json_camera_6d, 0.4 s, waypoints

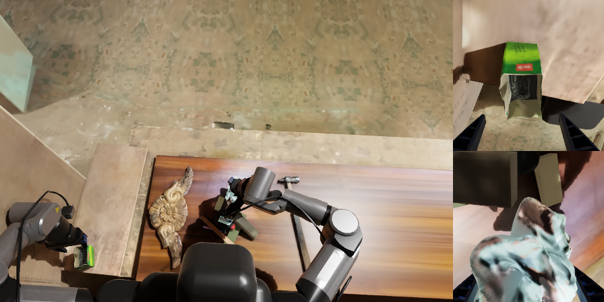R 55 162 1245, -17 18 97, -79 -61 -3, 80. L -546 354 1130, 1 60 80, 98 -15 10, 67. Camera 1326, 2 -41 -91
{"right": {"position": [0.055, 0.162, 1.245], "rotation": [-0.583, 0.774, -0.248, -0.794, -0.607, -0.027], "gripper": 0.080}, "left": {"position": [-0.546, 0.354, 1.130], "rotation": [-0.185, -0.788, 0.588, 0.983, -0.154, 0.104], "gripper": 0.067}}

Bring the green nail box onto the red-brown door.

{"right": {"position": [0.079, 0.080, 1.194], "rotation": [-0.645, 0.753, -0.134, -0.752, -0.656, -0.069], "gripper": 0.076}, "left": {"position": [-0.547, 0.395, 1.182], "rotation": [-0.180, -0.782, 0.597, 0.984, -0.145, 0.107], "gripper": 0.066}}
